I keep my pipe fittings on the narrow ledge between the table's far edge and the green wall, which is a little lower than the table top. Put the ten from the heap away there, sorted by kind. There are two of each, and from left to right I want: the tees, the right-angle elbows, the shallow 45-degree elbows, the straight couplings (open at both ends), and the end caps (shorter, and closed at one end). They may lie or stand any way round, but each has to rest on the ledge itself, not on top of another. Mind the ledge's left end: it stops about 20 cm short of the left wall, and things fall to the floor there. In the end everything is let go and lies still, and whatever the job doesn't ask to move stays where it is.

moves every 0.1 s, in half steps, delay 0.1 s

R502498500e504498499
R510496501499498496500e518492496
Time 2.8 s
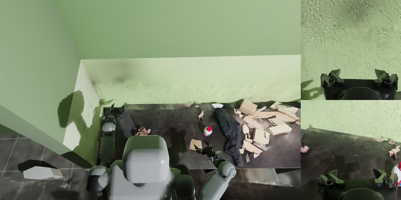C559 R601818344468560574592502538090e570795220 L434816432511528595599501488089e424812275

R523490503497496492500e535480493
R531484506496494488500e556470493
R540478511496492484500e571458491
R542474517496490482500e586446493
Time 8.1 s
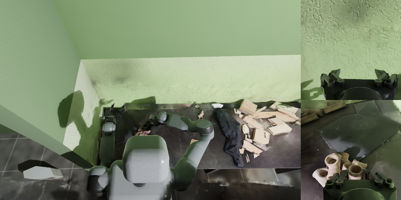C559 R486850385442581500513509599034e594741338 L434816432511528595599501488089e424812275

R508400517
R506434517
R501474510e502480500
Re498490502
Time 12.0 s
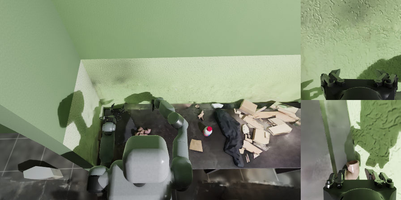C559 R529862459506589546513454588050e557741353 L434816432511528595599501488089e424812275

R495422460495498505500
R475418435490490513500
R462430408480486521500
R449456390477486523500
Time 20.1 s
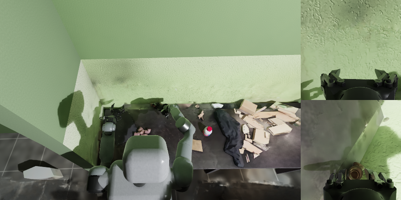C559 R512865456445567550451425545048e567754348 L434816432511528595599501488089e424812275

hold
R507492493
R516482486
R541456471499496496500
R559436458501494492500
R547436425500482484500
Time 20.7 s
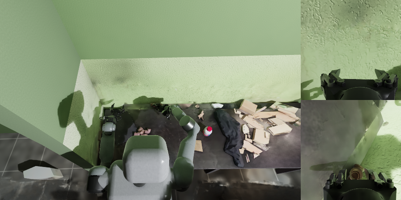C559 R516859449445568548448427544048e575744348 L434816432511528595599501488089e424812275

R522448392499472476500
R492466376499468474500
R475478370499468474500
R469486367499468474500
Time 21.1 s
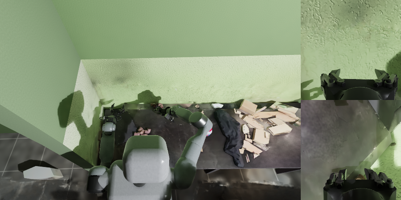C559 R515853422450580535425441528048e586723345 L434816432511528595599501488089e424812275

R465486367499468476500
R467486369499470476500
R467488369499470474500
R467488389499472478500e490458497
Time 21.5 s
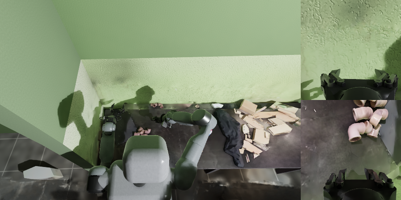C559 R510851399458587525412454513048e586713344 L434816432511528595599501488089e424812275

R472490407498476484500e488470500
R482492440499486490500
R489496463501490492500
R498498486501496496500
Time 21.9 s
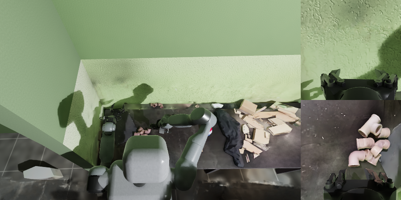C559 R505850385463591520408462502048e583707344 L434816432511528595599501488089e424812275

R501498496
R504500501
R504500501
R504500501
R504500501
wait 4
R502512502504492512500
R504526503507484523500
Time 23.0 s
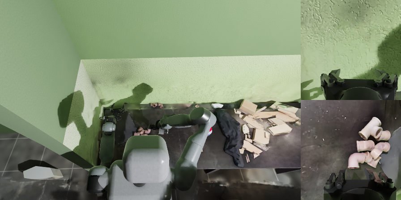C559 R504849385459589520409459498048e584709344 L434816432511528595599501488089e424812275

R513542504505486524500
R507546505505490520500
R495544505501494510500
R486542504
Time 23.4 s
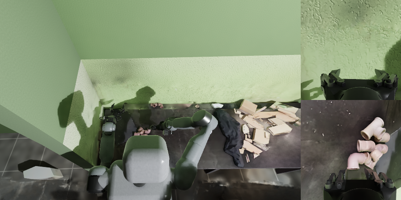C559 R505858386446582520416447489048e587717344 L434816432511528595599501488089e424812275

R474532505
R474528503
R482520502500500502493
R486512500500500502493
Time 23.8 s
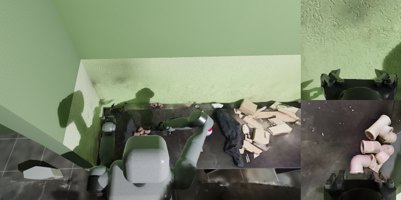C559 R501863387446582519416447489046e584722346 L434816432511528595599501488089e424812275

R492506499500500502479
R494502499500500500483
R496500501500500500489
R496500501500498500491
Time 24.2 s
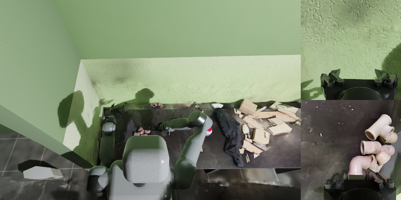C559 R501864387446582520416447490035e583722346 L434816432511528595599501488089e424812275

R501472510500498500491
R505444522500500500491
R508410531
R512392529
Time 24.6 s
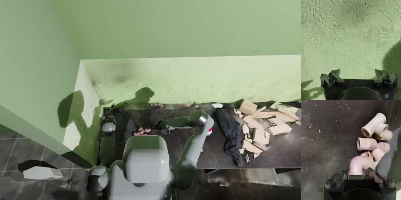C559 R502852390446582519416447490035e585716345 L434816432511528595599501488089e424812275

R507426519
R504472512
hold
hold
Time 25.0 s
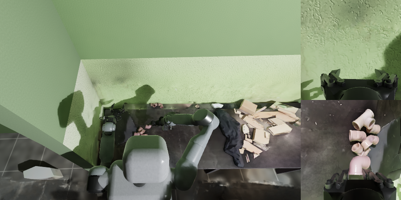C559 R502845392446582520416447489035e588710342 L434816432511528595599501488089e424812275

hold
R512502515496508502490
R522504527494518503490
R544506559488538504490
R557508579484552504490
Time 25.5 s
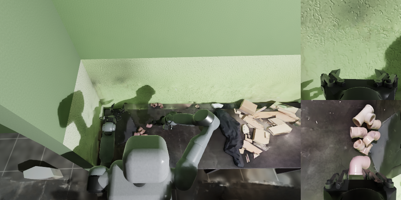C559 R509846400449582524417445510035e590712342 L434816432511528595599501488089e424812275

R566508592484556504490
R566508592483556506490
R566510592483558506490
R568510592484558504490
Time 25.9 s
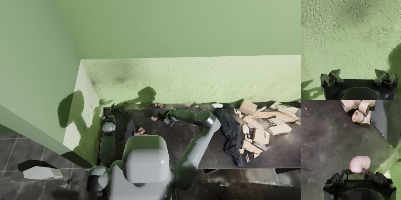C559 R521848416457584532430446546035e591716341 L434816432511528595599501488089e424812275

R566510590484556504490
R564508592485556506490
R562508593483556506490
R562510593483556506490
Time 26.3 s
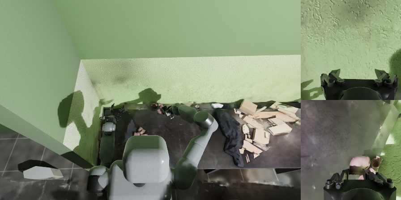C559 R536850434468588536459453578035e588722344 L434816432511528595599501488089e424812275

R558510593484558504490
R558514591484558504490
R538536576488540504490
R526560563492526503490
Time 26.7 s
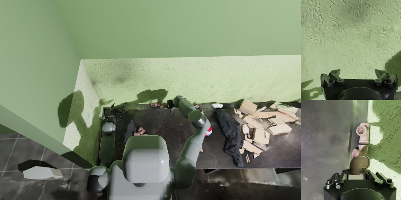C559 R548853452480591537494461592035e580733348 L434816432511528595599501488089e424812275

R508572533496512501490
R498570514
R492550501
R494532499
